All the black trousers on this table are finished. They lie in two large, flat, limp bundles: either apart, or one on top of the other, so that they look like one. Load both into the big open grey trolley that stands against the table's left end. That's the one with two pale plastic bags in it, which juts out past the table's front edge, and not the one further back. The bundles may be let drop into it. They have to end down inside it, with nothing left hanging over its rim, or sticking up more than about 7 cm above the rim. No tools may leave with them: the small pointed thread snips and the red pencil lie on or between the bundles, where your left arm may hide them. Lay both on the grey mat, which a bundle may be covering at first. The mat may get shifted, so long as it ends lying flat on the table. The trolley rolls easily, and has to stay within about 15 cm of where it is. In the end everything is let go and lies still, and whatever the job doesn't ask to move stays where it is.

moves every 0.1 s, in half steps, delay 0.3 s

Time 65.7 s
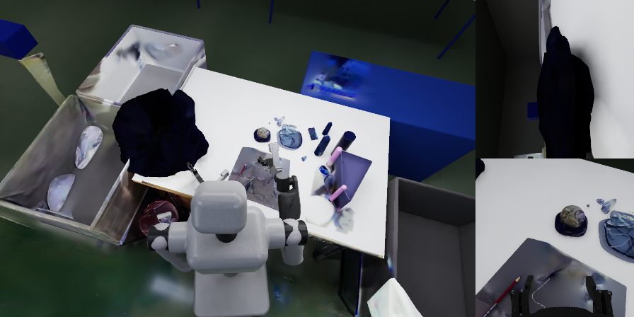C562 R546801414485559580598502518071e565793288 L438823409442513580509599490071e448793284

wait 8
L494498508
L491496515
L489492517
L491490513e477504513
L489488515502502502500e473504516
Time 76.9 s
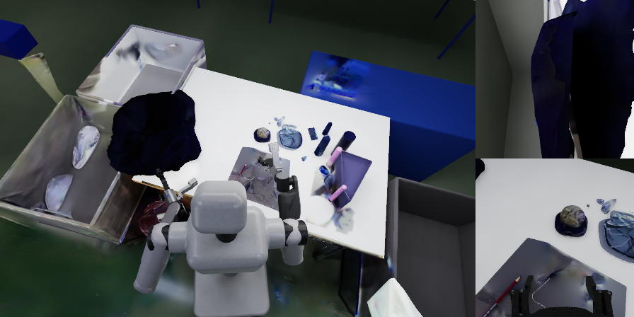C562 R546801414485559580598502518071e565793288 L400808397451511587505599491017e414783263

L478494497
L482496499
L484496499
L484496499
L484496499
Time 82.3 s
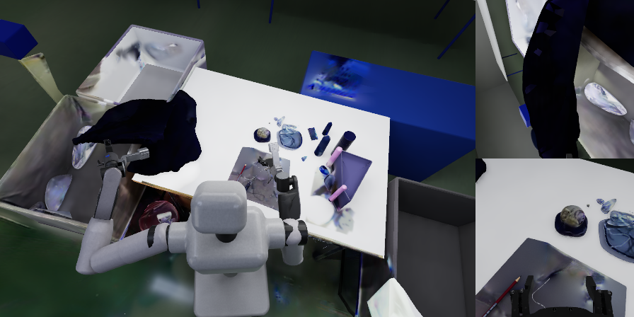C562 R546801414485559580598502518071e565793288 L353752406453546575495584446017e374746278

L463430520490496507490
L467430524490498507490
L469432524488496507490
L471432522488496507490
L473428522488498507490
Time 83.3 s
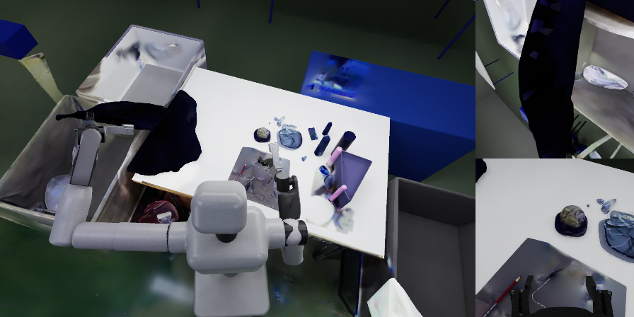C562 R546801414485559580598502518071e565793288 L344723418450555566484569430017e369711296

L482480497
L484494493
L484494495
L484494495
L486494495
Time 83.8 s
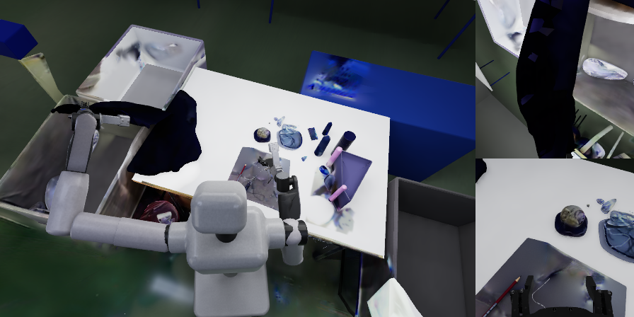C562 R546801414485559580598502518071e565793288 L342715422448557563481565426017e372700301

L490494495
L494494498
L496496498
hold
hold
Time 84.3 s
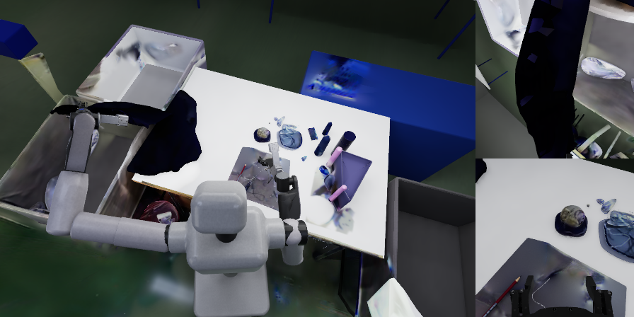C562 R546801414485559580598502518071e565793288 L340714421447557562483565426017e372700301

hold
hold
L503474510496504506490
L505448520493508512490
L508430530491510517490
L506432532489508519490
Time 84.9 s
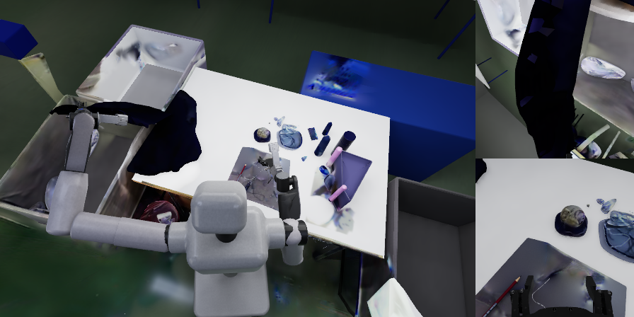C562 R546801414485559580598502518071e565793288 L340713421447557562483565426017e372699302

L506430532489508519490
L506428532491510519490
L504426528491510519490
L503428522489510521490
L501430510489512521490
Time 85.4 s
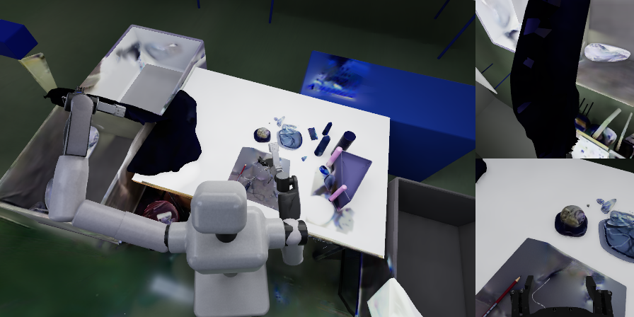C562 R546801414485559580598502518071e565793288 L342697428444555562468555423017e379688310

L502434502489516519490
L495436478489520521490
L494438462487524523490
L483438439489522527490
L474432423493520526490
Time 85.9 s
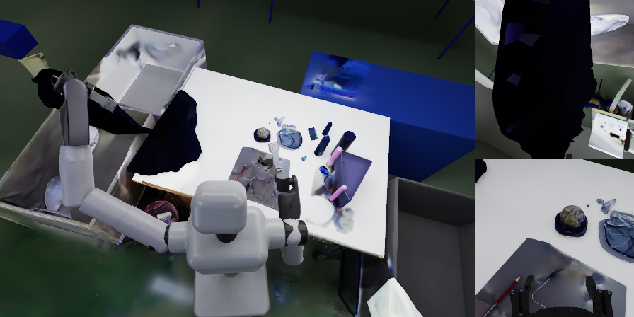C562 R546801414485559580598502518071e565793288 L341677429440549563449538423017e381691320

L470450428493514522490
L468462438495510516490e487492449
L471470446497510514490e491492450
L463474444499504512490
L455482446499500512490
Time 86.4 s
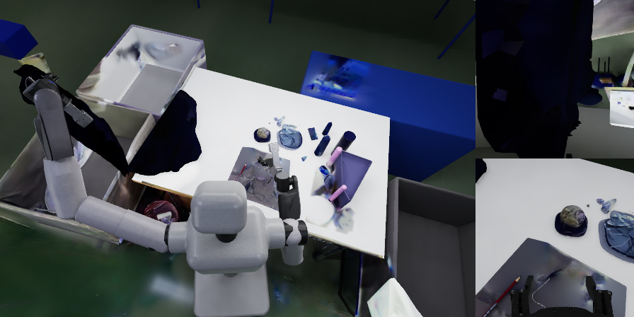C562 R546801414485559580598502518071e565793288 L334665414441543568431518430017e378691312

L455486450497500510490
L476490469
L474490471500498504490e499496476
L462490464500498508490e496498470
L445490449500494508490
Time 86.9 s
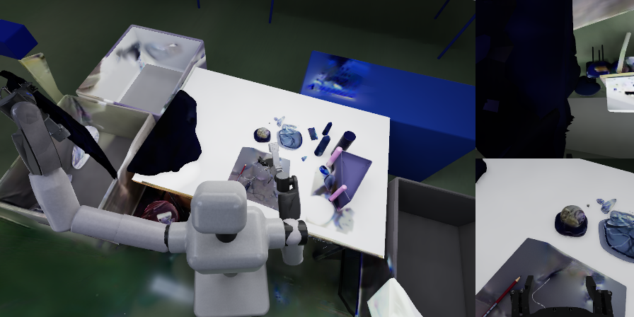C562 R546801414485559580598502518071e565793288 L323661400439540568429509430017e375692303

L466494466
L472492473500498504490
L470490472498500506490
L466490466500496506490
L474488471500496506490
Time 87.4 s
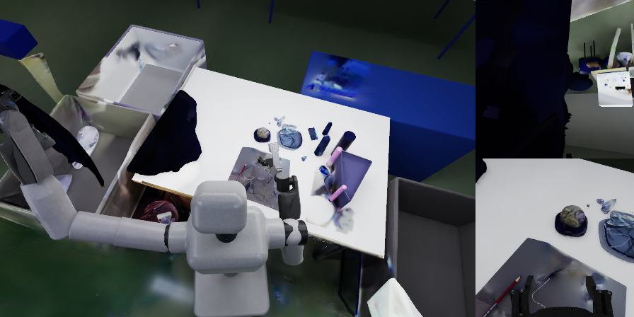C562 R546801414485559580598502518071e565793288 L313660391435537566430505429017e374693298

L485488485
L487490489500500504490
L491486490
L495486490502500506490
L498486492
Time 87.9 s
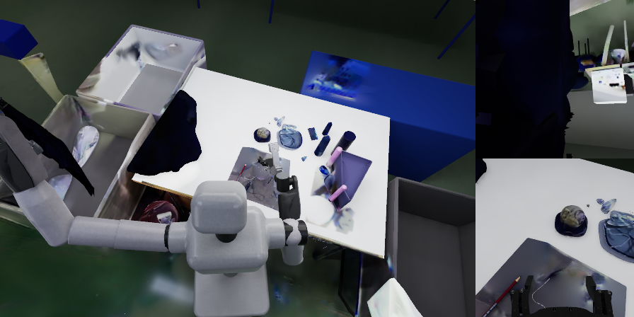C562 R546801414485559580598502518071e565793288 L305660384433537565431503427017e374692294

L498488496
L496490496500500504490
L494488494
L500486498
L506486502
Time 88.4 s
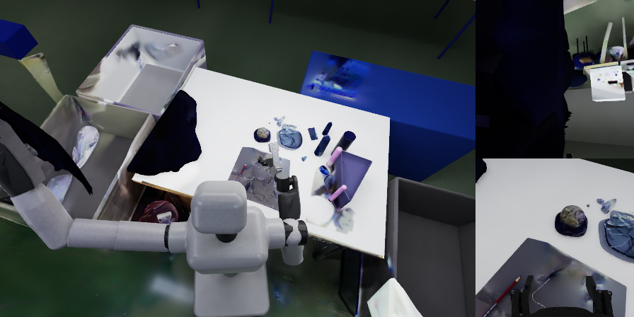C562 R546801414485559580598502518071e565793288 L302660382432535565431502427017e374692292

L508488504e506488492
L508488506e506488492
L506484504
L506480506
L506486508
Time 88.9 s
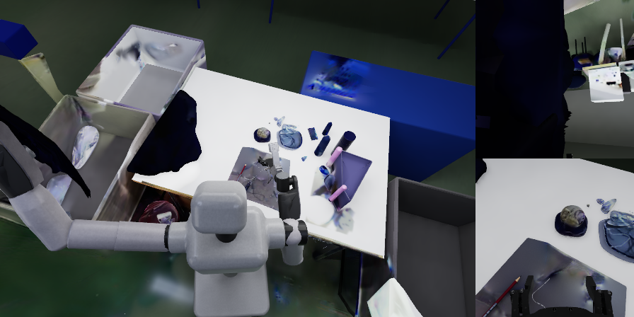C562 R546801414485559580598502518071e565793288 L301661380432536564432501427017e374691291

L504496506
L502502502
hold
hold
hold
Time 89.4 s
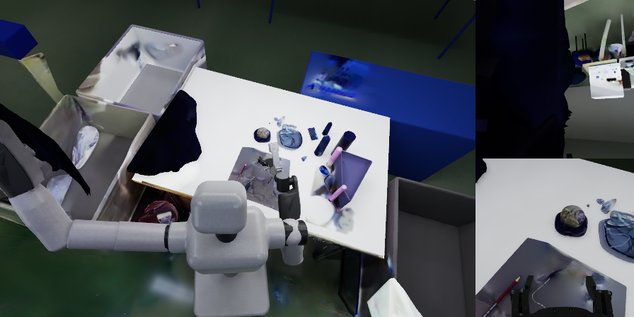C562 R546801414485559580598502518071e565793288 L302658381432534565432501427017e375690291

hold
hold
hold
hold
hold
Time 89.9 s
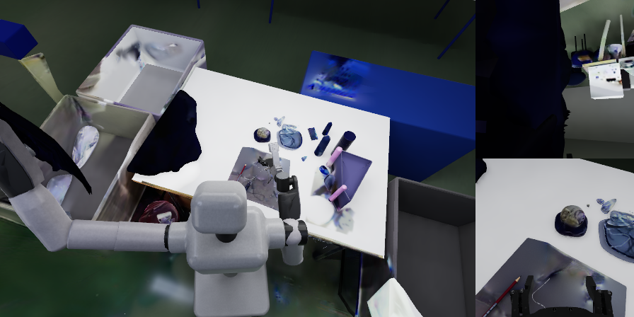C562 R546801414485559580598502518071e565793288 L302658381431534564432500427017e375690291

hold
hold
hold
hold
hold
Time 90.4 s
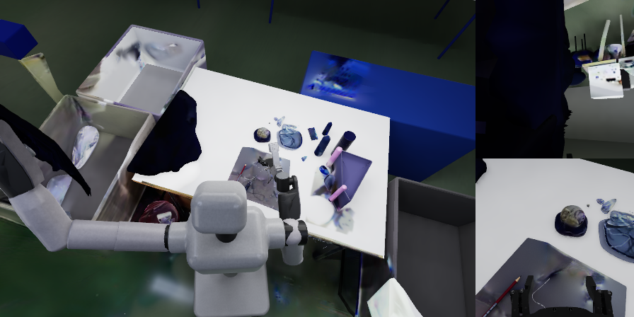C562 R546801414485559580598502518071e565793288 L302658381431534564432500427017e375690291

hold
hold
hold
hold
L472508494500492500490
